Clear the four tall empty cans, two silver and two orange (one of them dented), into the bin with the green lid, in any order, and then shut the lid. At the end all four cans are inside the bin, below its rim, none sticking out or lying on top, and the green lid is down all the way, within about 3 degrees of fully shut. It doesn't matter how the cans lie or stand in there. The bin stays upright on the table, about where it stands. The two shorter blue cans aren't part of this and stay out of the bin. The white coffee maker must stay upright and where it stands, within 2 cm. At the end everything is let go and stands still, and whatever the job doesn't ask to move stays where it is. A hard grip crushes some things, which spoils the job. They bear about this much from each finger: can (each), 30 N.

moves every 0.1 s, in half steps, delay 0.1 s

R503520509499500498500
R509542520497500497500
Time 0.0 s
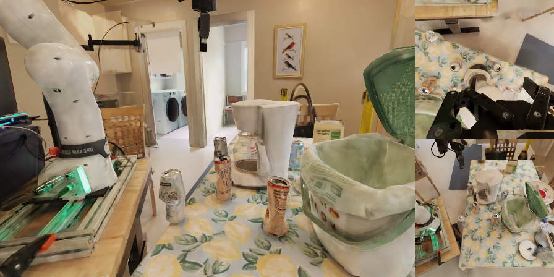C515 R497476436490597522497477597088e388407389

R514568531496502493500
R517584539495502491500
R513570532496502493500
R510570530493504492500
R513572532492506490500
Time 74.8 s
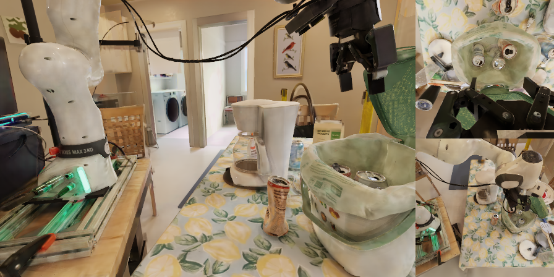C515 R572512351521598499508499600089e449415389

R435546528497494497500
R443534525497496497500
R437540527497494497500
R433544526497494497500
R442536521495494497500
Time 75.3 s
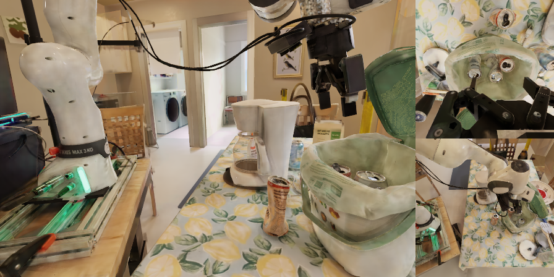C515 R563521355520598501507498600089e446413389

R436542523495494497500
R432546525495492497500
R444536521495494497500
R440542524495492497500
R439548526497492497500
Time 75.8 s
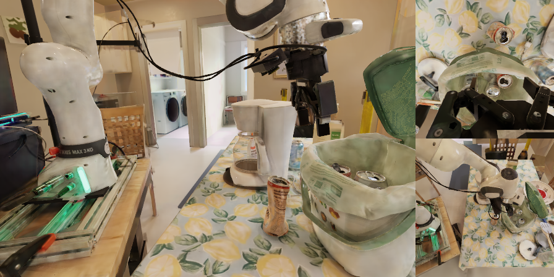C515 R554530358518598501504498600089e443412389

R449538523497494497500
R447546526497494497500
R451554529497494497500
R459542524496496495500
R466548524498496494500
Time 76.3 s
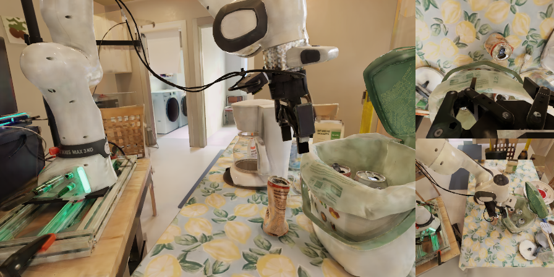C515 R546540362515599501501499600089e443412390

R473550521498498494500
R477554520
R484542514
R489538510
R494534506496498495500
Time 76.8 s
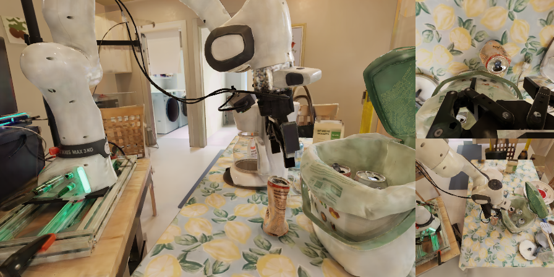C515 R541549365515599501500499600089e445413391

R495532504498498494500
R496528501498498494500
R496526499496500495500
R495522497496500495500
R496522499496500495500
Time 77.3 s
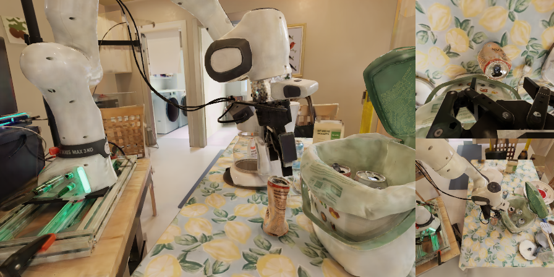C515 R541554367515599502499498600089e448414391

R496520499496500495500
R495516497496500495500
R495512497496500495500
R496506495498500494500
R496502495498500494500
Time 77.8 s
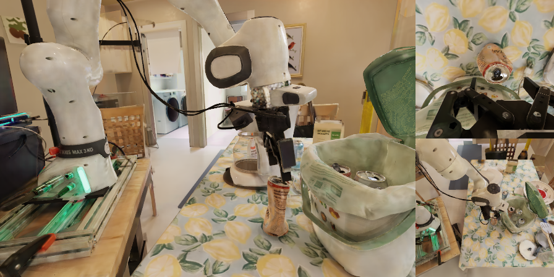C515 R541558367515599501499499600089e450416392

R496500495498500494500
R496500495496500495500
R496500499
R496500501
R496498501
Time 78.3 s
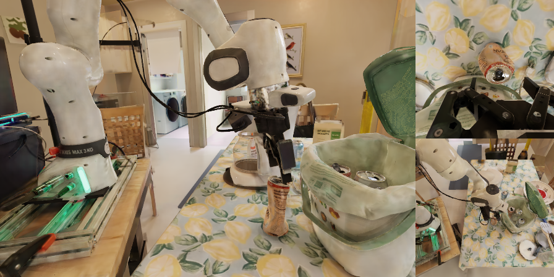C515 R541558366517599501499499600089e450416391

R499496503
R499496503
R499494503
R499494503
R499496503
R498496501
